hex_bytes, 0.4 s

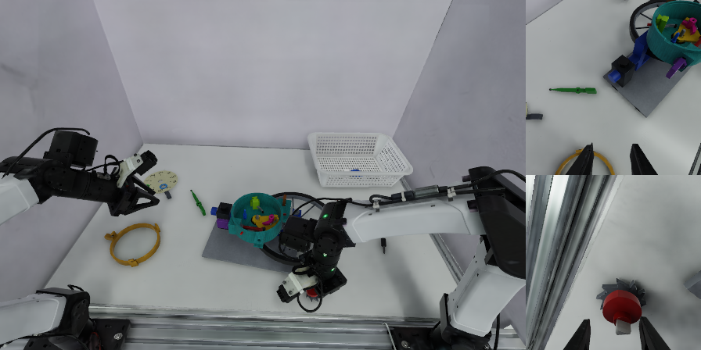R 150 621 288, 4 100 -2, -44 4 90, 41. L -263 454 427, 61 67 43, 57 1 -82, 25. Camera 666, 2 66 75, 100 -2 0

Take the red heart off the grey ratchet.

7FF80585C8027F77F48F67EC7FC7FE8097E27EBBF5
